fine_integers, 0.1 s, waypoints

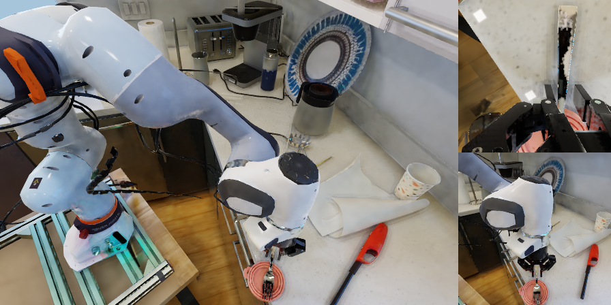R 297 -451 18, 0 -1 -100, 56 -83 1, 27. Camera 38 -571 658, 46 53 -71, 75 -66 0
29727,-45143,1848,29927,9253,-3,2743

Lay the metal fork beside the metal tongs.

29644,-45115,1777,29977,9253,-45,2545
